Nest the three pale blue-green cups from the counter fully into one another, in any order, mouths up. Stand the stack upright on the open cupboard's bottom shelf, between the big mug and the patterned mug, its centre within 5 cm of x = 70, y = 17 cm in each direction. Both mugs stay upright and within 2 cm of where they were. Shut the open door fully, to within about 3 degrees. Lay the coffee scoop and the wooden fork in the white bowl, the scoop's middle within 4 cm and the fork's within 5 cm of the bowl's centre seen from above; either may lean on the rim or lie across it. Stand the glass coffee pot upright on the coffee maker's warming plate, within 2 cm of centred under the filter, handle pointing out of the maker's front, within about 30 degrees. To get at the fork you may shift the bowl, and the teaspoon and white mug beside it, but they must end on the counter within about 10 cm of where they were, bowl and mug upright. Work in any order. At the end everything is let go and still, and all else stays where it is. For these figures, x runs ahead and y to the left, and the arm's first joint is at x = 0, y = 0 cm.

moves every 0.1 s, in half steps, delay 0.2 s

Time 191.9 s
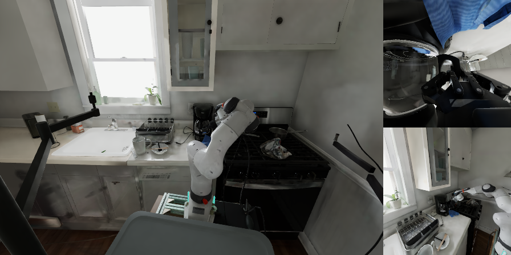C523 R517648581414549514478490403029e570568461

R517490491
R538478486
R553458470497498500511
R562440449497498500511
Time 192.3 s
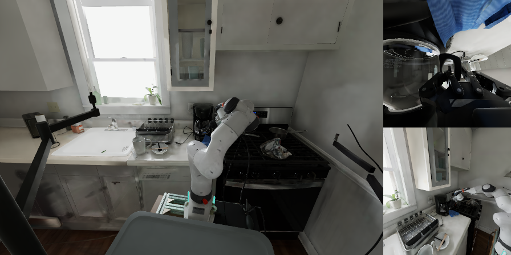C523 R519647582414549516477491403036e571568460

R553418417497498500534
R538400391497496498526
R527396372495498496540e478400383
R517398362494498495530e463394377
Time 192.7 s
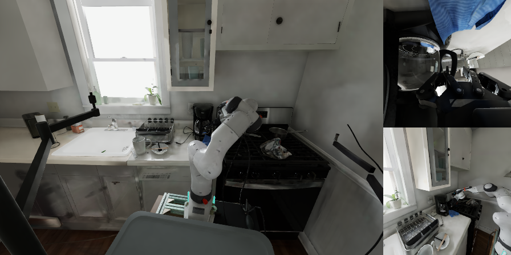C523 R527639579413547516477491403053e572565455

R506422374492498497521
R499446389490500497512
R491480420490500497500
R482500444491500498500
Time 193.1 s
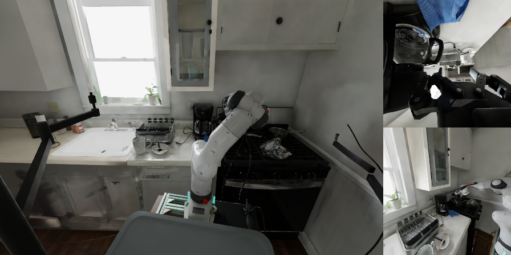C523 R532621565414548516478494403086e571555441

R479512461492498501500
R479514469493498502500
R483512472493500502500
R487510475495500504500
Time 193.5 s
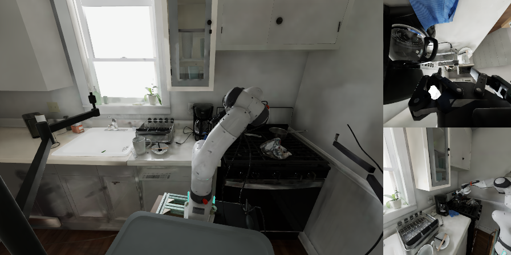C523 R532619559415550516478493403088e567549436

R490508477
R493504482
R497502490
hold
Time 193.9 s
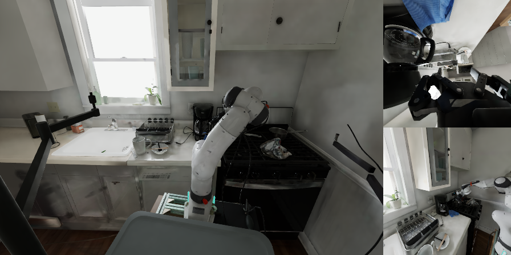C523 R531620557414549515478490403088e566548435

hold
hold
hold
hold
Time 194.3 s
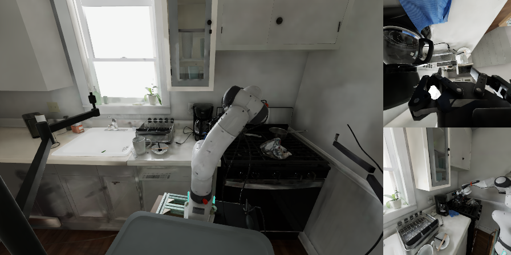C523 R530620556414550514478490403088e565547435

hold
hold
hold
hold
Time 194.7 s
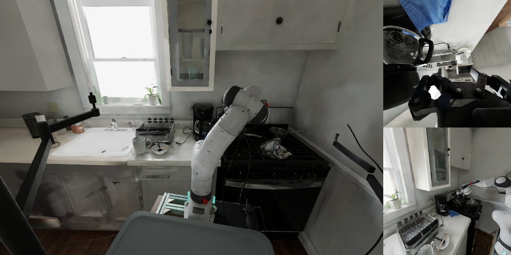C523 R530620556414550514478490403088e565547435

hold
hold
hold
hold
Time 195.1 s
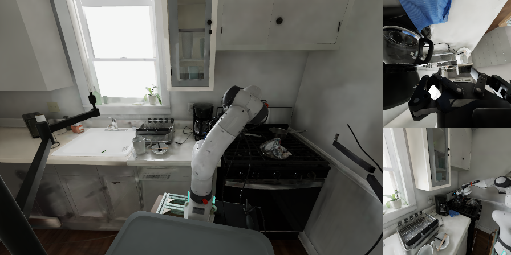C523 R530620556414550514478490403088e565547435

hold
hold
hold
hold
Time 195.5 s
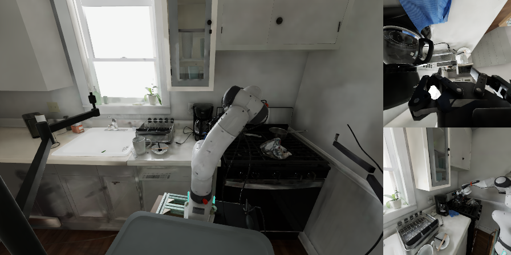C523 R530620556414550514478490403088e565547435

done
